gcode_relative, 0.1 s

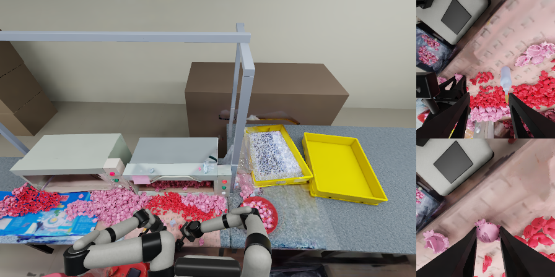R 261 120 18, 0 0 -100, 58 81 0, 29. L 256 270 138, 11 -27 -96, 70 71 -12, 50. Camera -105 -12 1255, 69 4 -72, 4 -100 -1

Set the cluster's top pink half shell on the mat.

T1 G91 G1 X-0.1 Y-0.1 Z-1.2 A0.0 B0.0 C0.0 S24.5
T2 G91 G1 X0.0 Y-0.8 Z1.3 A-0.4 B0.3 C-0.2 S51.0
